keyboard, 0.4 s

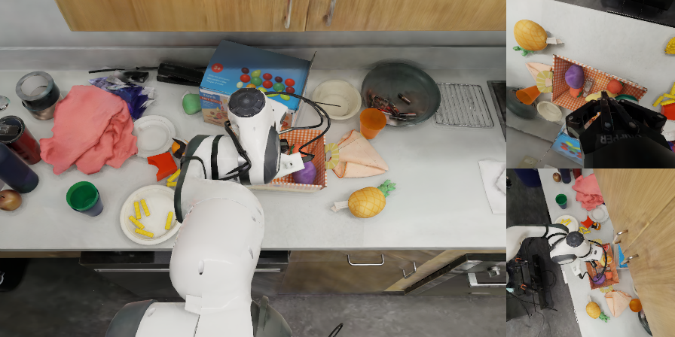R 36 928 497, 14 98 16, -95 18 -26, 2. Camera 1073, 0 89 46, 100 0 0

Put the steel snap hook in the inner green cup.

> f1 x2
